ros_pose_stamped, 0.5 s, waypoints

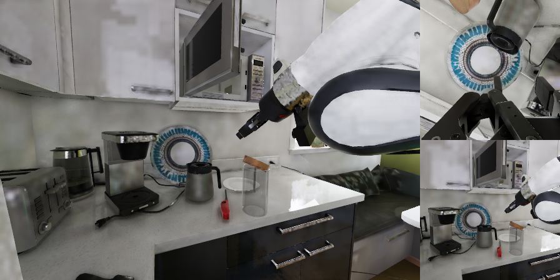R 449 400 357, 87 6 -49, -31 84 -45, 45. Camera 49 668 368, 93 -35 -9, -35 -94 1
pose: {position: {x: 0.4492, y: 0.4004, z: 0.3565}, orientation: {x: -0.256, y: 0.824, z: -0.119, w: 0.492}}
gripper: {position: 0.0451}

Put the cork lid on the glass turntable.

pose: {position: {x: 0.4813, y: 0.3723, z: 0.3115}, orientation: {x: -0.224, y: 0.811, z: -0.341, w: 0.419}}
gripper: {position: 0.0453}
